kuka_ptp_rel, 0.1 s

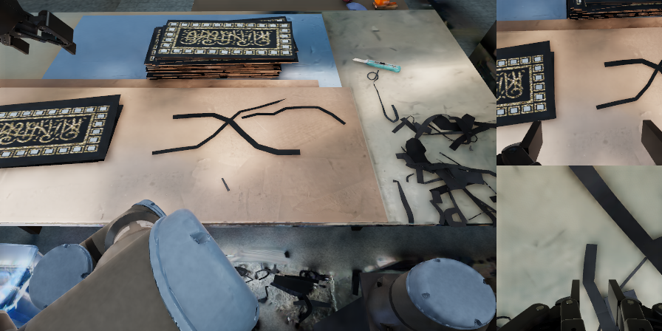R joints -123 -110 -108 -53 90 86, 395 -759 72, -1 0 -100, -87 49 1, 28. L joints -45 -53 -110 -85 69 40, 373 403 439, 50 0 -87, 0 -100 0, 88. Camera -113 -2 762, 57 3 -82, 3 -100 -1

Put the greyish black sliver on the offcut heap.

R: PTP_REL {A1 0.02, A2 0.45, A3 0.35, A4 -0.81, A5 0.00, A6 0.01}
